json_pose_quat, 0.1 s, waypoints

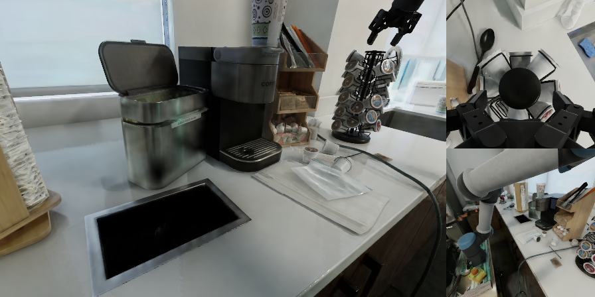R 645 -465 363, 37 -19 -91, -45 -89 0, 85. Camera 271 471 320, 74 -53 -41, -57 -82 4
{"arm": {"position": [0.645, -0.465, 0.363], "rotation": [0.051, 0.950, -0.228, 0.207], "gripper": 0.085}}

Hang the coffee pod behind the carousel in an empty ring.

{"arm": {"position": [0.646, -0.464, 0.365], "rotation": [0.047, 0.951, -0.223, 0.209]}}
